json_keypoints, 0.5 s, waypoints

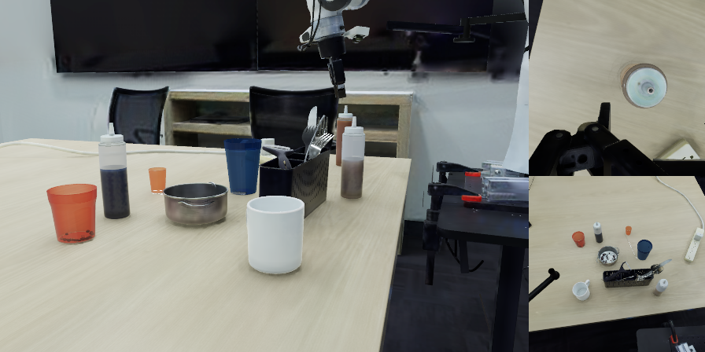R 488 -170 203, -21 -7 -97, -36 93 1, 75. Camera 144 1145 257, 40 -89 -21, -91 -41 0
{"arm": {"points": [513.5, -161.3, 319.7, 505.0, -213.9, 202.2, 470.7, -125.6, 203.3]}}

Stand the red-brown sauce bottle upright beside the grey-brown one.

{"arm": {"points": [497.5, -168.2, 244.2, 491.3, -221.5, 126.9, 456.4, -133.4, 127.0]}}
